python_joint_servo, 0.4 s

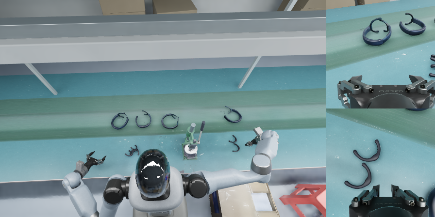R joints -121 -8 55 46 52 -19 -59, 337 -779 74, 17 3 -98, 33 -94 3, 25. L joints 96 -69 -88 -113 -8 28 71, 302 461 111, 75 -29 -59, -37 -93 -2, 103. Camera -99 -34 1360, 55 -2 -84, -4 -100 0
right.servo_j([-2.109, -0.148, 0.962, 0.802, 0.899, -0.333, -1.031])
right.gripper.move(0.025)
left.servo_j([1.677, -1.204, -1.540, -1.971, -0.140, 0.484, 1.236])
left.gripper.move(0.103)

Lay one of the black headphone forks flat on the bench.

right.servo_j([-2.163, -0.140, 0.979, 0.769, 1.004, -0.357, -1.003])
right.gripper.move(0.026)
